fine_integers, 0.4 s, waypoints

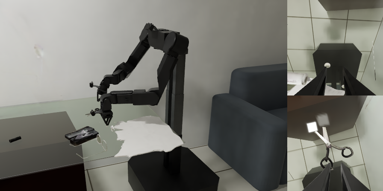R 533 -196 101, 41 -11 -91, -26 -97 0, 19. L 538 47 20, 0 -2 -100, 1 -100 2, 29. Base. Camera 916 1636 805, -35 -87 -34, -93 38 0
53337,-19635,10109,29899,-3987,6638,1850,53801,4708,1986,31258,165,-66,2873,0,0,0

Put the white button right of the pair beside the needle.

53360,-19655,10135,29883,-3982,6660,1891,54115,5222,2074,31342,207,12,2897,0,0,-4
